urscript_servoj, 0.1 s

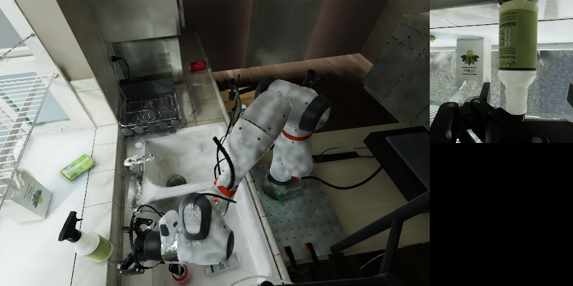R joints 0 8 36 -116 -102 132 119, 658 291 221, 93 -21 -31, 23 97 0, 88. Camera 398 486 900, -9 -61 -78, -99 15 0
servoj([-0.0044, 0.1363, 0.6252, -2.0283, -1.7718, 2.3030, 2.0718])
rq_move(0)

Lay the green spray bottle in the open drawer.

servoj([-0.0118, 0.1428, 0.6341, -2.0219, -1.7909, 2.2832, 2.0760])
